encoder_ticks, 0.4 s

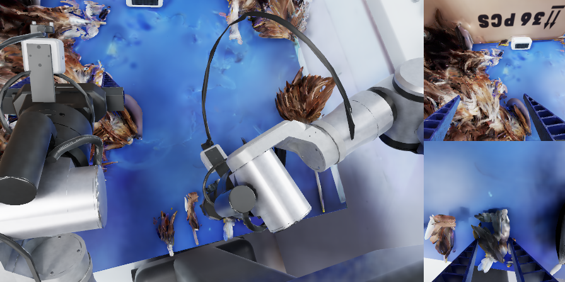R joints -68 -28 85 -118 -59 85 5, 168 -26 18, 0 0 -100, 22 -98 0, 50. L joints -8 9 7 -138 15 84 92, 437 215 185, 80 -14 -59, -16 -99 1, 103. Camera 182 160 711, 17 -27 -95, -26 -94 22
1271,1730,3018,703,1382,3018,2102,50,1956,2148,2132,482,2221,3001,3097,103

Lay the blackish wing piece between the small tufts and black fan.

1273,1735,3022,707,1386,3017,2101,70,1956,2148,2132,482,2221,3001,3097,103
